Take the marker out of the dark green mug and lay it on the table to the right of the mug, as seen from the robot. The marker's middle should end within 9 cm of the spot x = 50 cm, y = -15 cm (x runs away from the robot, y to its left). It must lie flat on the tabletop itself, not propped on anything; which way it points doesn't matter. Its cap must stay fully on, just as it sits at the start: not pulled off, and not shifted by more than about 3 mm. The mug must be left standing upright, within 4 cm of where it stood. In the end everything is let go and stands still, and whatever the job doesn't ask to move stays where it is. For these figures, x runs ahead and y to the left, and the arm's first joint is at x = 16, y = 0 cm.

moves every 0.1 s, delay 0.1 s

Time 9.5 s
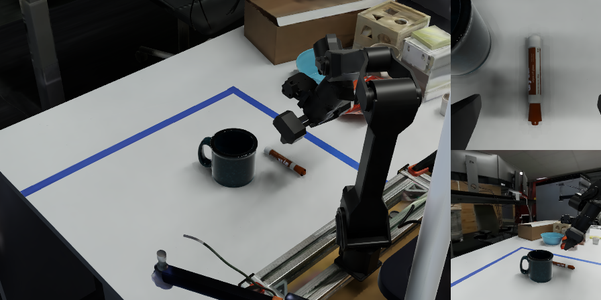C539 R542715527467588533573502568086

hold
hold
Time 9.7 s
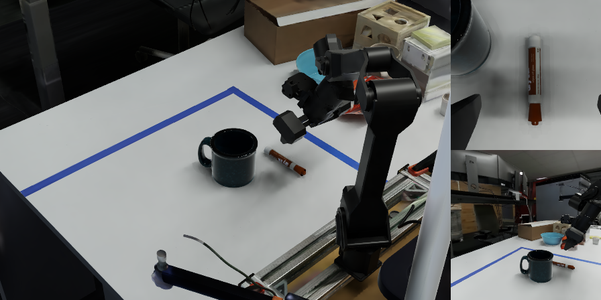C539 R542715527467588533573502568086

hold
hold
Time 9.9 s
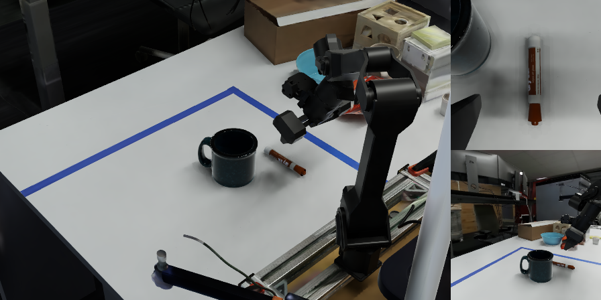C539 R542715527467588533573502568086

hold
hold
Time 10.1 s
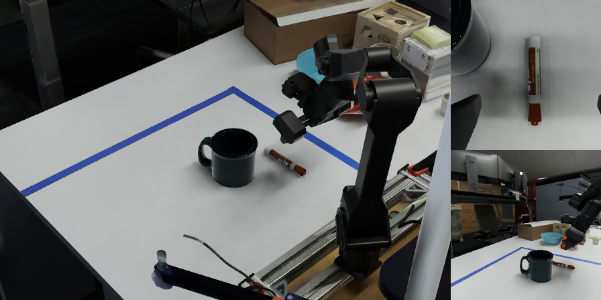C539 R542715527467588533573502568086

hold
hold
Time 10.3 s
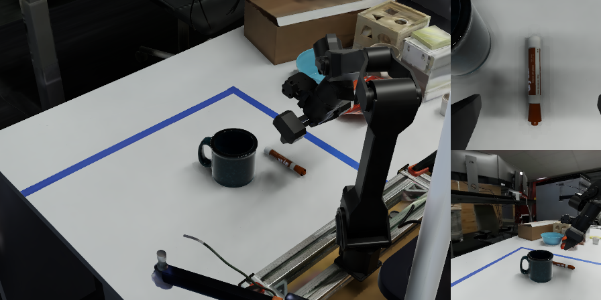C539 R542715527467588533573502568086

done
